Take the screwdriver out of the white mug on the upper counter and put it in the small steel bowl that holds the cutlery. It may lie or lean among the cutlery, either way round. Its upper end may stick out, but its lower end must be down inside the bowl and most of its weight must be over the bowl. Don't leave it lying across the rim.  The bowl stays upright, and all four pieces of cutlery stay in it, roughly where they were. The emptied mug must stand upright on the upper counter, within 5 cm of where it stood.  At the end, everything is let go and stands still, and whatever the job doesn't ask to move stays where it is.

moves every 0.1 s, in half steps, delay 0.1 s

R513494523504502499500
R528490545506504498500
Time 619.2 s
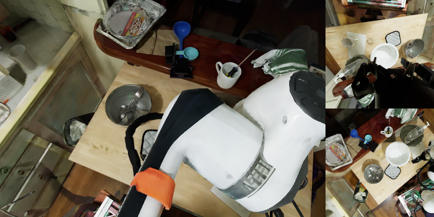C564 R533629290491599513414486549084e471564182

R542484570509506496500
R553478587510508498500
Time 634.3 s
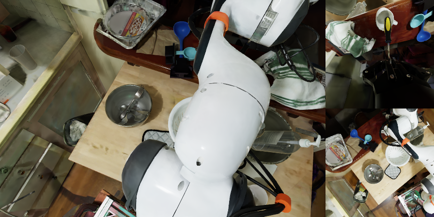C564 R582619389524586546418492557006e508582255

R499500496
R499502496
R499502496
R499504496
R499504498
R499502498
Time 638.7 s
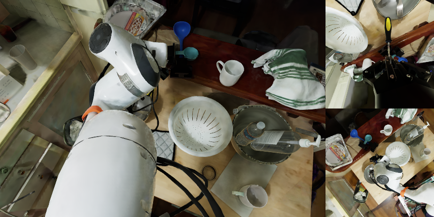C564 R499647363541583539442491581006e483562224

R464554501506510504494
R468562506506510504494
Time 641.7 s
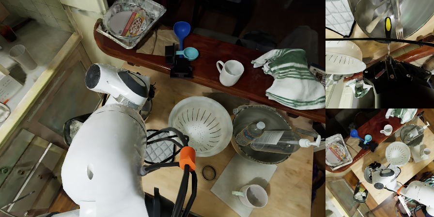C564 R488677362542582538448487585006e481566237

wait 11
R499506496
R494510496
R494514496
R492518497
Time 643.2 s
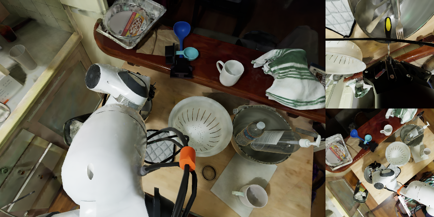C564 R488677361542582538448487585006e481566237

R493522498
R492524501
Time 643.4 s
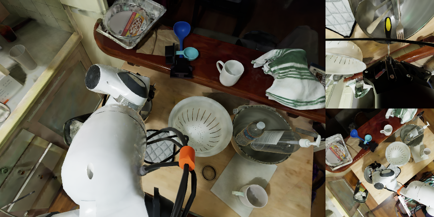C564 R488678361543582538448488585006e481566237

R492526501
R493528503499500498494
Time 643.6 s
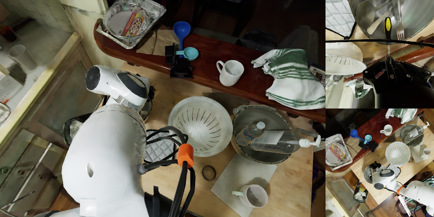C564 R488679361543582538448488585006e481566237

R493526503
R493526505
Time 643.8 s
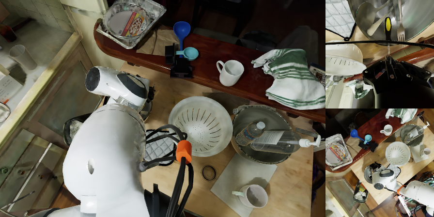C564 R488681361543582537448489585006e481567238

R493526505
R494524507
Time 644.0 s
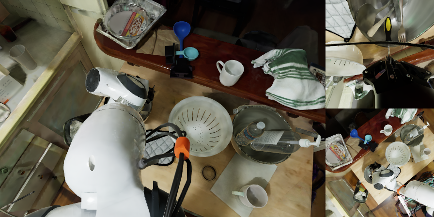C564 R487682360543582537448489585006e481567239

R494524507
R494524507
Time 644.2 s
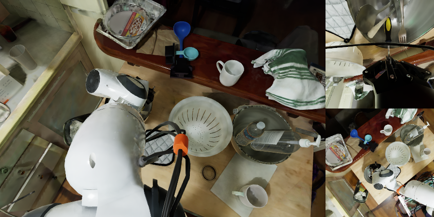C564 R487683360544582537448490585006e481567239

R493524509
R493526509
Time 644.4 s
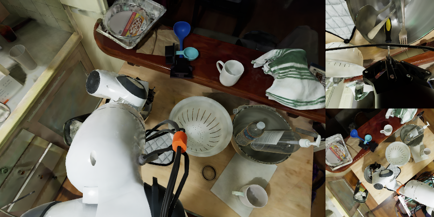C564 R487684360544582537448490585006e481567240

R493526509
R494524511
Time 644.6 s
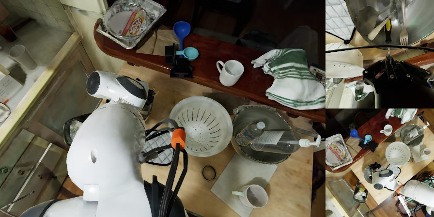C564 R487686360544582536448490585006e481568241

R494520511
R494514511
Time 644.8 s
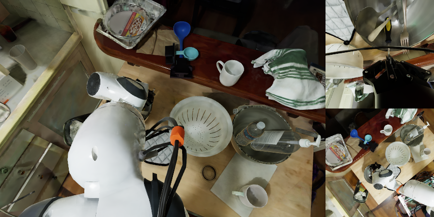C564 R487687360544582536448490585006e481568241

R494510511
R494508511
